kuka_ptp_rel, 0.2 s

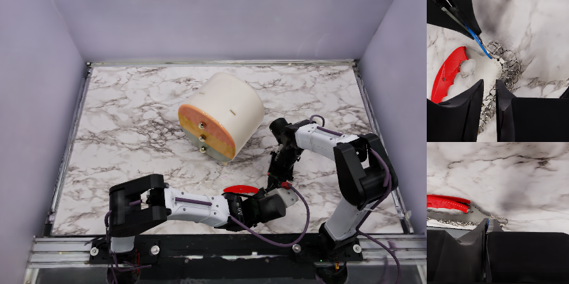R joints 21 100 56 -52 -18 40, 190 -148 30, -21 25 -94, -36 -92 -17, 3. L joints -82 106 62 -9 -25 -9, 128 -105 43, 49 -48 -72, -84 -49 -24, 17. Camera -164 38 965, 49 0 -87, -1 -100 0

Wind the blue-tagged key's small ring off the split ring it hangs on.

R: PTP_REL {A1 -1.66, A2 -4.12, A3 -4.44, A4 2.43, A5 -0.22, A6 6.75}
R: GRIP(0.0)
L: GRIP(17.7)
